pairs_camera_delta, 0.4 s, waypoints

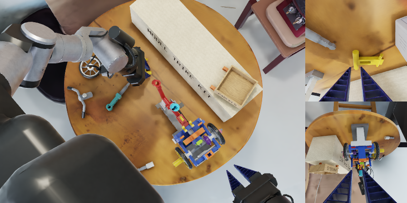R 220 191 1079, -39 -41 83, -81 58 -10, 24. L -17 -99 1324, 35 16 92, -5 -98 19, 22. Camera 1312, 0 -16 -99

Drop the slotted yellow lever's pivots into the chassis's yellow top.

R: position x=+0 y=+0 z=+0 grip=+1 | L: position x=+2 y=+0 z=+5 rotation rx=+0.0 ry=-0.1 rz=-0.2 grip=-22
